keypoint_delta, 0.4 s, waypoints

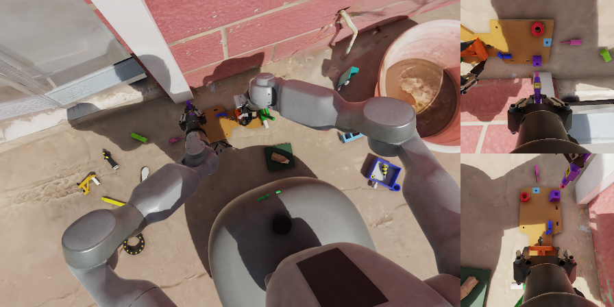R 28 1109 212, -26 96 -8, -30 0 95, 60. L -149 1006 229, -21 68 70, -95 1 -30, 15. Camera 1142, 0 100 5, 100 0 0

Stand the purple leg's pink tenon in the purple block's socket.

R500500500488500539512500460 L501515499513499505484500496
